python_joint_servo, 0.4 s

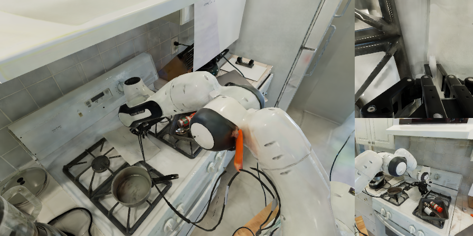R joints 8 50 3 -78 -4 128 6, 722 132 3, -1 0 -100, -13 99 0, 10. Camera 75 339 786, 59 -38 -71, -55 -83 -1
arm.servo_j([0.138, 0.875, 0.059, -1.369, -0.068, 2.241, 0.104])
arm.gripper.move(0.010)

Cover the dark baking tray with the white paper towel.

arm.servo_j([0.139, 0.896, 0.060, -1.344, -0.069, 2.242, 0.109])
arm.gripper.move(0.000)
